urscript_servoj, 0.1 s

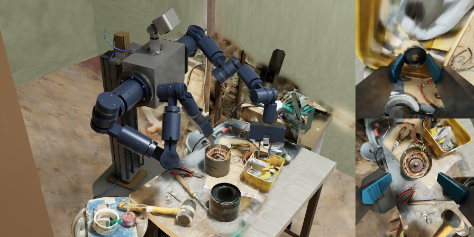R joints 158 -98 43 115 61 -123 -140, 396 -121 213, 24 36 -90, 83 -56 0, 81. L joints -159 -122 139 -13 -43 72 34, 620 58 61, 6 -21 -98, -96 -29 0, 39. Torso joints 499. Base. Head 5 58. Camera 944 -1457 1295, -38 73 -56, 89 46 0
servoj([2.7576, -1.7191, 0.7448, 2.0119, 1.0577, -2.1396, -2.4378]) # right
rq_move(31) # right
servoj([-2.7751, -2.1215, 2.4205, -0.2247, -0.7448, 1.2627, 0.5896]) # left
rq_move(148) # left
set_torso([0.499])
set_base([0.000, 0.000, 0.0000])
set_head([0.0865, 1.0117])

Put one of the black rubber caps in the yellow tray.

servoj([2.8115, -1.7440, 0.7844, 1.9857, 1.0993, -2.1698, -2.4182]) # right
rq_move(33) # right
servoj([-2.7960, -2.1217, 2.4769, -0.2251, -0.8132, 1.2713, 0.5891]) # left
rq_move(255) # left
set_torso([0.479])
set_base([0.000, 0.000, -0.0001])
